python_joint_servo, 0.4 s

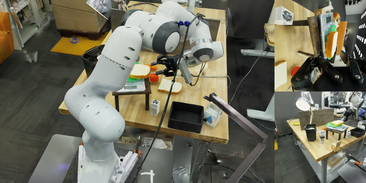R joints -36 37 0 -96 46 84 -56, 523 -142 216, -3 89 -45, -1 45 89, 56. Camera -565 -254 1017, 74 14 -66, 19 -98 0
arm.servo_j([-0.631, 0.639, -0.005, -1.677, 0.795, 1.466, -0.973])
arm.gripper.move(0.056)

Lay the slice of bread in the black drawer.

arm.servo_j([-0.629, 0.687, -0.006, -1.613, 0.759, 1.416, -0.947])
